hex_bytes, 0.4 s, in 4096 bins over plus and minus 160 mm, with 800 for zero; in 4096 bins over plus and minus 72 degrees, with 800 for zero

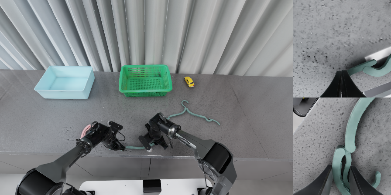R 60 775 311, 1 100 1, -62 0 78, 22. L -166 766 281, 4 100 9, 92 -1 -40, 0. Camera 788, 1 78 63, 100 -2 0

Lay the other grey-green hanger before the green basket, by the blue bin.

7F87F166D771808813A2A82B7E17BE7FC7F2815FFF
